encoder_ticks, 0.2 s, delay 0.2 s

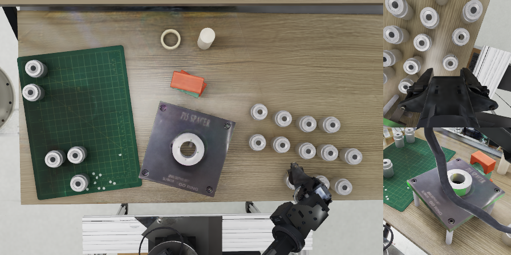R joints -55 1 30 -1 52 21, 161 -238 87, 2 -14 -99, -97 -25 1, 44. Camera 311 2 866, -5 -5 -100, -1 -100 5
1420,2061,2393,2031,2637,2284,44

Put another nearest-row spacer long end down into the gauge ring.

1403,2090,2394,2034,2602,2269,44
